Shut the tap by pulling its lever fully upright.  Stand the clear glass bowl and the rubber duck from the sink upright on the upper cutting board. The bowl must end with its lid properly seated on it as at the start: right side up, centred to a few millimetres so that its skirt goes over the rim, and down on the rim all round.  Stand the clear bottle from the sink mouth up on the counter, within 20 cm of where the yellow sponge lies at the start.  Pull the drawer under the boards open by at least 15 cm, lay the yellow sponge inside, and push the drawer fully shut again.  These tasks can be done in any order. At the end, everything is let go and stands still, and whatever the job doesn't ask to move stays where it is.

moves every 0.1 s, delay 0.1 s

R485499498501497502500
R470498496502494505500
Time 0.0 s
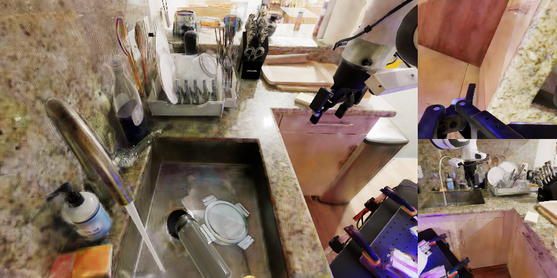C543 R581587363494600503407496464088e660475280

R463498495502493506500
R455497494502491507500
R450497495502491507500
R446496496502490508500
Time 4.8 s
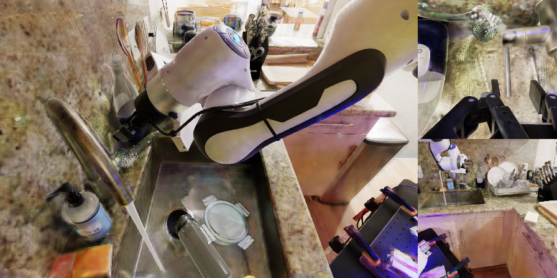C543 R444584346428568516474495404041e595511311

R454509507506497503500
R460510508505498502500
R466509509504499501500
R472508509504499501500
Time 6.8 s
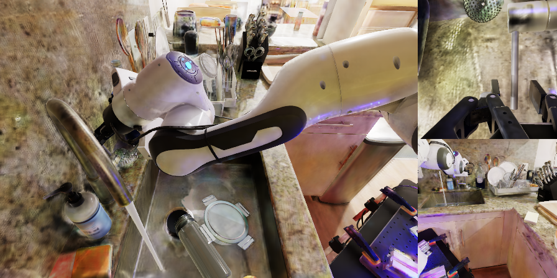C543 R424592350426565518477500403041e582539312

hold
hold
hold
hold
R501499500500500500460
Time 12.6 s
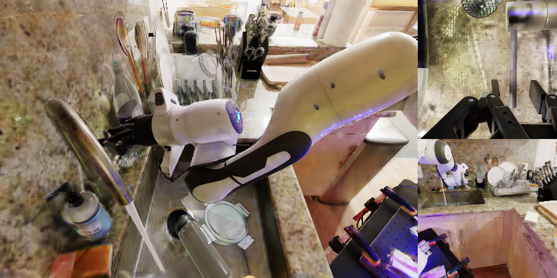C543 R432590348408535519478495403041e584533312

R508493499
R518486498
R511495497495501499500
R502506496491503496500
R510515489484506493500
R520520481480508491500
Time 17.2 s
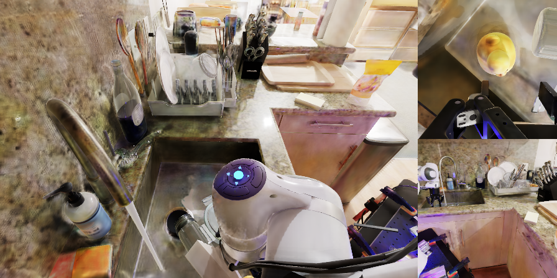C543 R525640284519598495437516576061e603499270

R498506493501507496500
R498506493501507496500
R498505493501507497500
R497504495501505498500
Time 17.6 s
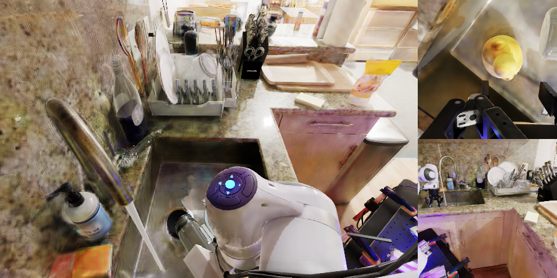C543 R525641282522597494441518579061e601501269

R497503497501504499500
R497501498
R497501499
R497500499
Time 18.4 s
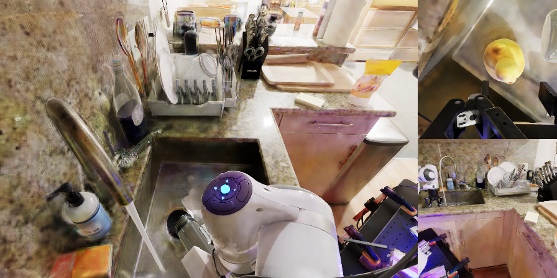C543 R525642281523597494444518581061e601502268

hold
hold
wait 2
R501508497498492500500
R502516494496485501500
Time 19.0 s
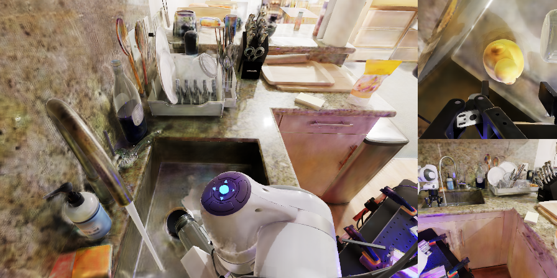C543 R525642281523597494444518581061e600503268

R504527493496484501500
R505535493497487501500
R504535496498492502500
R502532499498495502500
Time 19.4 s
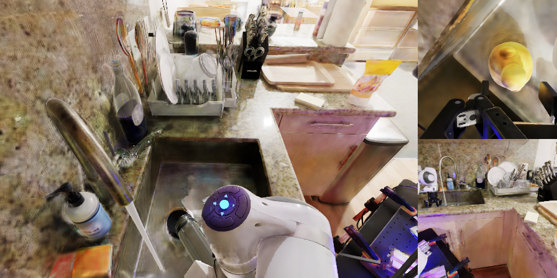C543 R527648279525597495436521574061e598505267

R500521500498496502500
R497511501498497502500
R495504500498497503460
R494501499498498503460
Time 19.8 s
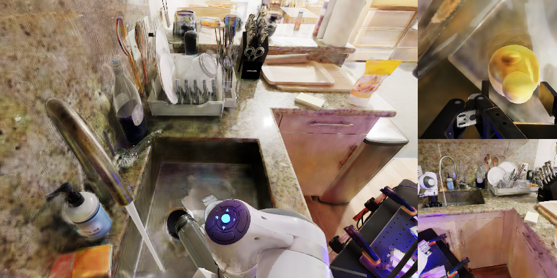C543 R528655279526596495435521573058e596508266

R495501499498498503460
R496501499498498503460
R498501500498498502461
R499500500498499501471
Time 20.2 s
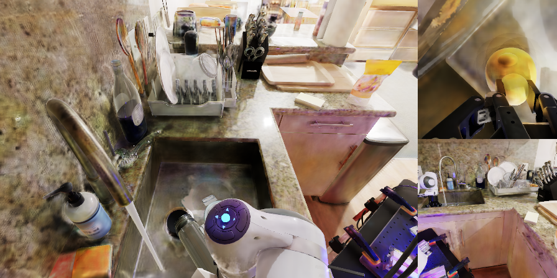C543 R527655279525597495433521571025e596508267

R500500499499499501476
R500500499500500501476
R500500499500500501476
hold
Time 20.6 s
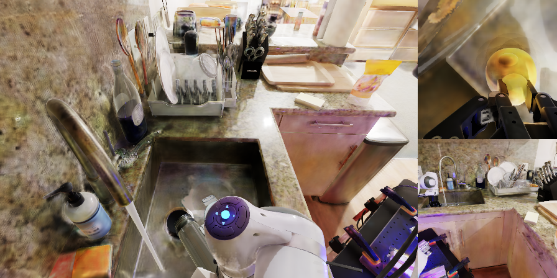C543 R527655279524597494433521571025e596508268

hold
hold
hold
R500490501
R500479503
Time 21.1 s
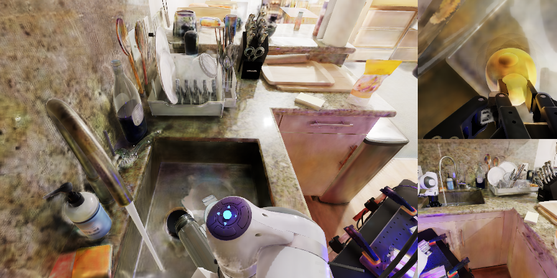C543 R527655279524597494433521571025e596508268

R501465505
R505453508
R510459509
R514469509501500496490
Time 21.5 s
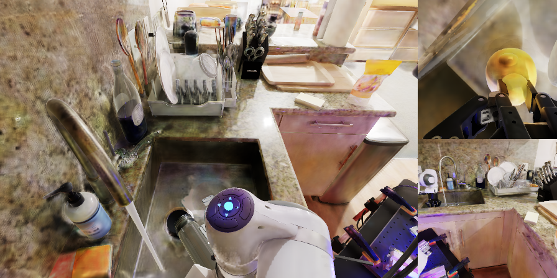C543 R524649279520598493432519571025e598505269

R516482507502500495490
R517491506502500495490
R516494507503500495490
R514494506503500495490
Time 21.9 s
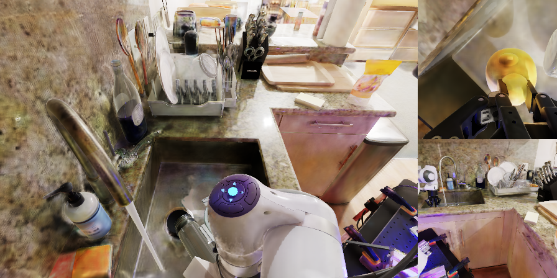C543 R525644280520598492432520570025e601501270

R511493505502500496490
R507494502501501497490
R503495501
R501498500
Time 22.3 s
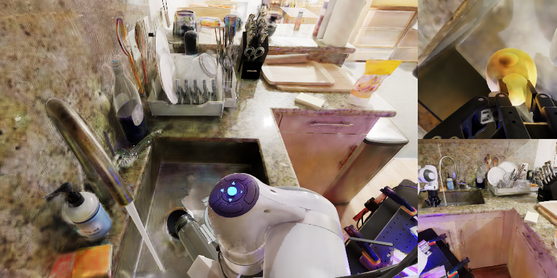C543 R527643281523597493432521571025e601501270

hold
hold
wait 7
R499495514
R499489528500499500490
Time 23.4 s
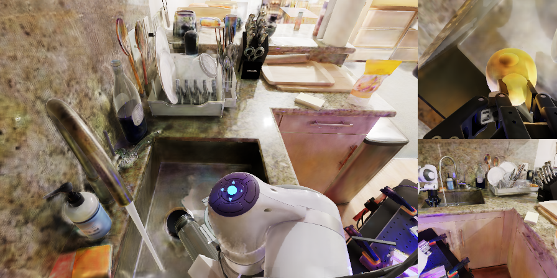C543 R528642281524597494433521571025e602500271

R499485534
R500480540499496500490
R501476541498494500490
R501474542498493500490
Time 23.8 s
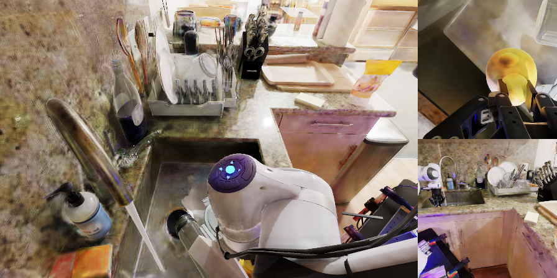C543 R528639291524597496433519571025e602499273

R501478532498494500490
R501478532497492500490
R501478534497490500490
R502476539498488500490
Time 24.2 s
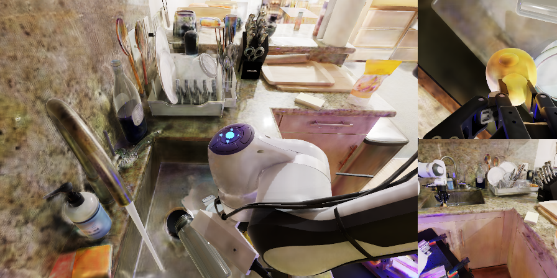C543 R528633304524597497429520567025e604496278

R501479533498490500490
R500478533498490500490
R500477534498489500490
R500476539498487500490
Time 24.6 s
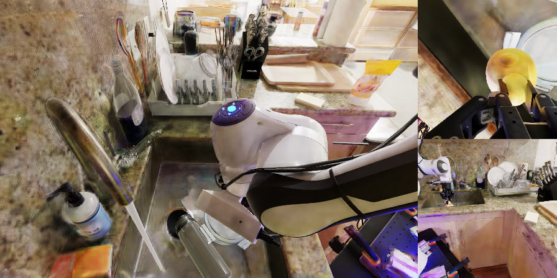C543 R529628315524597499423520561025e606494282

R500479533498489500490
R501478534497489500490
R502477535497488500490
R502475539498487500490
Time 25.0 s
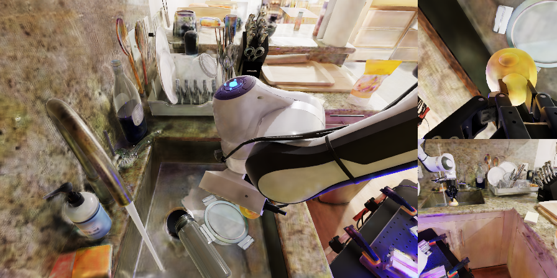C543 R530622326524597501418520553025e607493285

R501478533498489500490
R503478533498489500490
R504477534498488500490
R506475538498487499490
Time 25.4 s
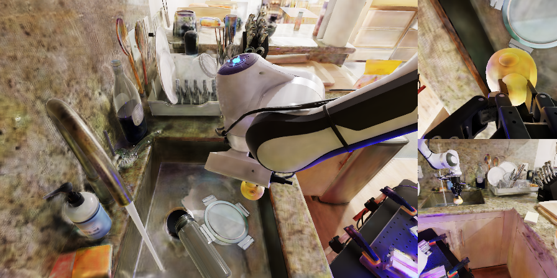C543 R532617335524597503414520546025e609491288

R505478532498489500490
R506478534498489500490
R507478536498488500490
R508477540499487500490
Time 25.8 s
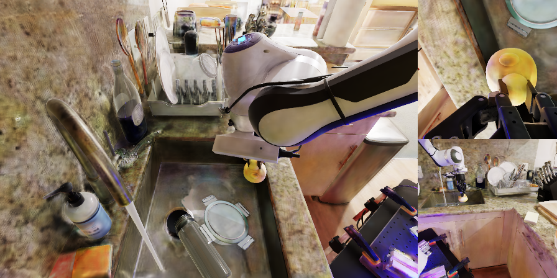C543 R535611347524597505409520537025e611490292

R506481533499489500490
R507481534498488500490
R508481535498487499490
R509480540498486499490
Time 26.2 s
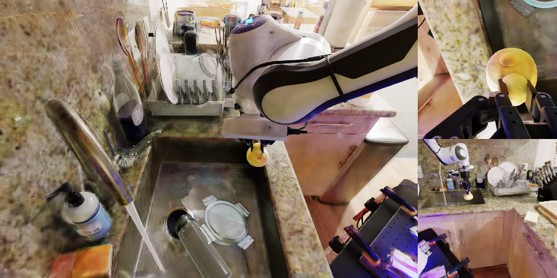C543 R537607357523597507407520529025e613489294

R507483534499489499490
R508483536499489500490
R508484538499488500490
R509483542499487500490
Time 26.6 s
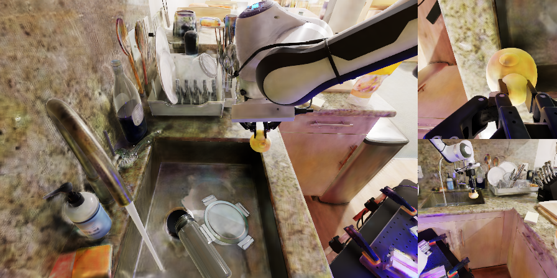C543 R541603368523597509404521520024e614488297

R507485535499489500490
R508486537499488500490
R509487538499487500490
R511487543499486500490
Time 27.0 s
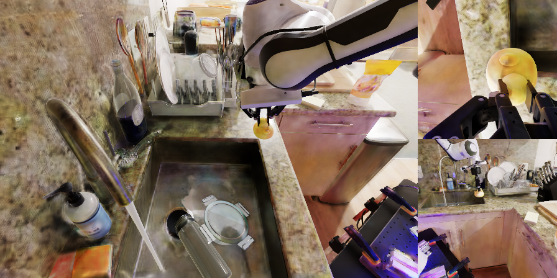C543 R545600378522597511403521512024e615488301

R508489537499488500490
R510490539499488500490
R511491540500487500490
R513492544500486500490
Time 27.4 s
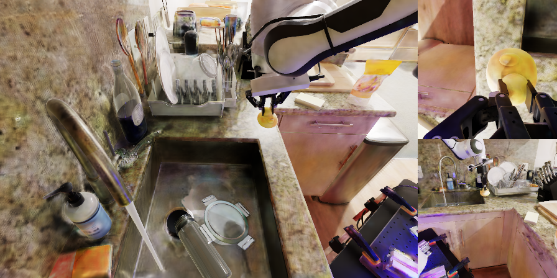C543 R550597389522597512402521502024e616488304

R510494538501488501490
R511496540501488501490
R513497541501487501490
R516497545501486501490
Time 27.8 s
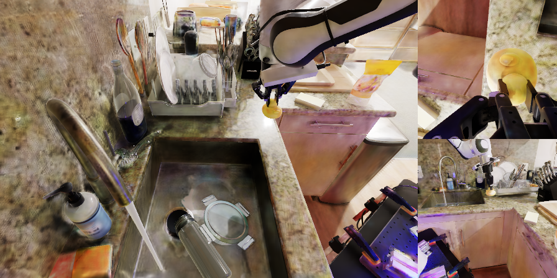C543 R556595399520597513403521493024e617488307

R512497539501488500490
R514498540501488500490
R514499541501487500490
R517500545501486500490
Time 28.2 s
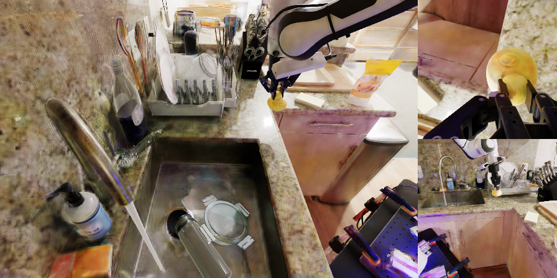C543 R562594409518597515404521484024e619488310

R513501539501488500490
R514502540501488500490
R514503541501487501490
R516503544501486501490
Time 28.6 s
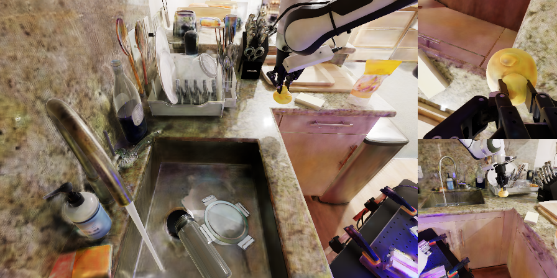C543 R571593420517597517406522473024e620489314

R512503538500488501490
R513504538500488501490
R513504539500487502490
R515505542500486502490
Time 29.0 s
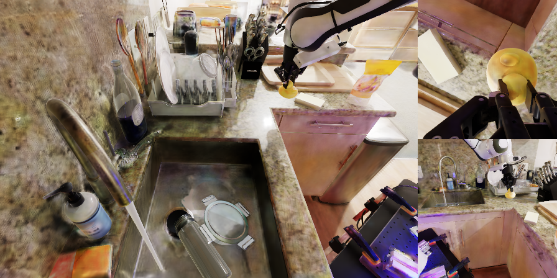C543 R579593430517597519409523464024e622490318

R511505537500489502490
R513505538500489502490
R513506539500488502490
R516506543500486502490
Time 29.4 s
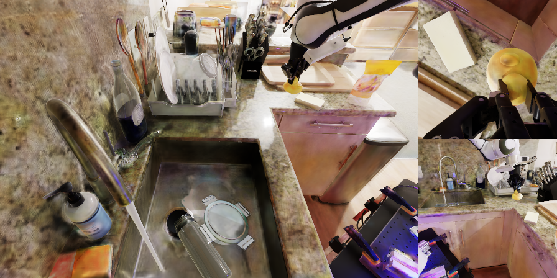C543 R587593439515597520413523456024e623491322

R512506538500488503490
R514505539500488503490
R514505540500488503490
R517505544501487502490
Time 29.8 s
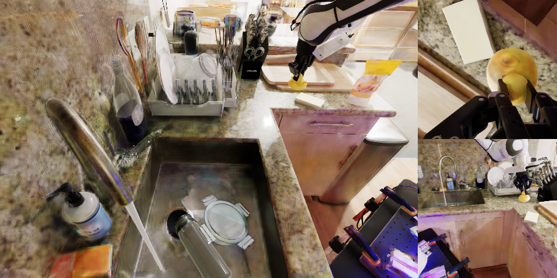C543 R595594448513597521418522447024e624493327

R513505539501489502490
R515505540501488502490
R515505541501487502490
R518505544501486503490
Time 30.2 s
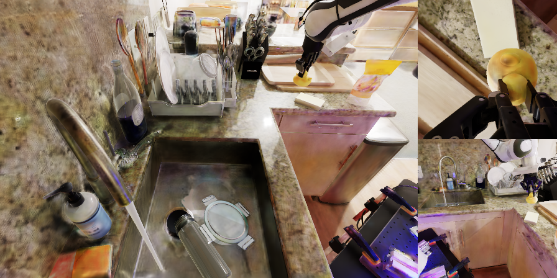C543 R602594456511597522422522441024e626495332

R514505539501489503490
R517505540501488503490
R518505541501488502490
R520504544501486502490
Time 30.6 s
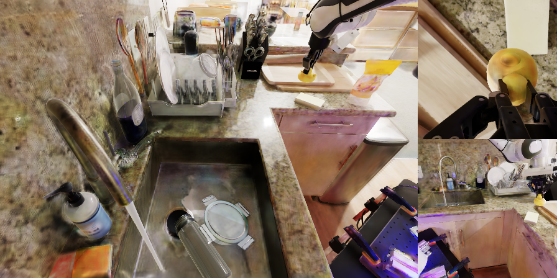C543 R610594464509597522428522434024e629498337

R516504539501489502490
R518504539500488503490
R519504539500488503490
R523504541499487503490
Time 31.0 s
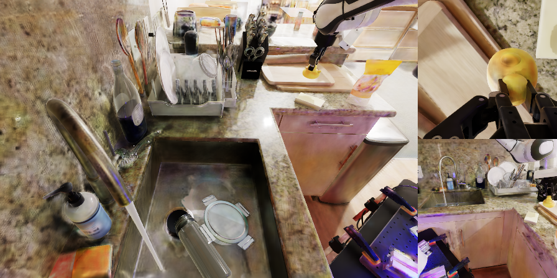C543 R620594474506597524436522427024e633502343

R518504535499489503490
R520504536500490502490
R520504537500490502490
R523504539500490503490
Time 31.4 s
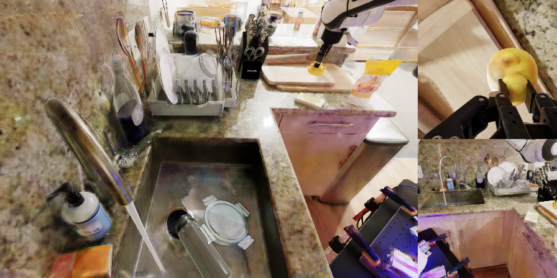C543 R629594482505597524442522422024e637507349

R518504535500491503490
R520510536500493503490
R518514534500494503490
R516517533500495503490
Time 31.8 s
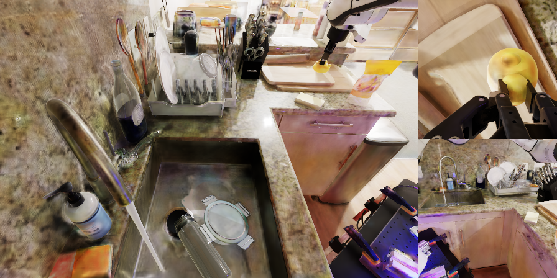C543 R637595488504597524446522419024e641512354

R514517531500495503490
R508514526500495503490
R501515521501496504490
R496515516501496504490
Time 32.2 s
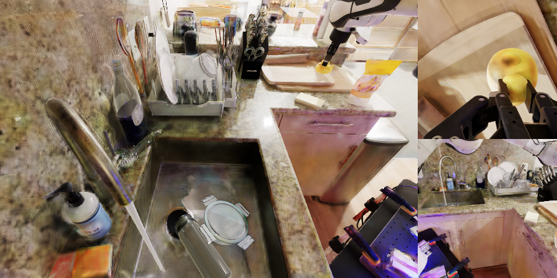C543 R644598494504597523447522418024e644519359

R493516512501496504490
R493515511501496503490
R494514510501497503490
R495514511502497504490
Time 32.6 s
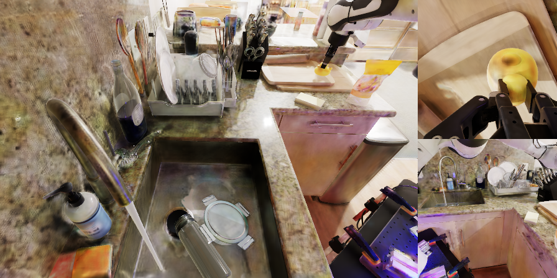C543 R644602495504597522448521417024e645523361

R496514511502497504490
R496513511502497504490
R496510511502497504490
R495507512503497504490
